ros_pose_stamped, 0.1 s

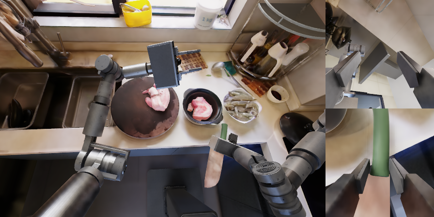R 334 -122 59, 34 -17 -93, -42 -91 1, 27. L 580 23 295, -2 -96 27, 64 20 74, 51. Camera 249 172 654, 40 -6 -92, -4 -100 5
right_pose: {position: {x: 0.3345, y: -0.1225, z: 0.0589}, orientation: {x: 0.959, y: -0.209, z: 0.188, w: 0.046}}
right_gripper: {position: 0.0269}
left_pose: {position: {x: 0.5802, y: 0.0234, z: 0.2950}, orientation: {x: 0.569, y: 0.198, z: -0.275, w: 0.749}}
left_gripper: {position: 0.0511}

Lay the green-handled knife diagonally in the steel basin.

right_pose: {position: {x: 0.3362, y: -0.1231, z: 0.1042}, orientation: {x: 0.966, y: -0.220, z: 0.130, w: 0.028}}
right_gripper: {position: 0.0157}
left_pose: {position: {x: 0.5801, y: 0.0234, z: 0.2952}, orientation: {x: 0.569, y: 0.198, z: -0.275, w: 0.749}}
left_gripper: {position: 0.0499}
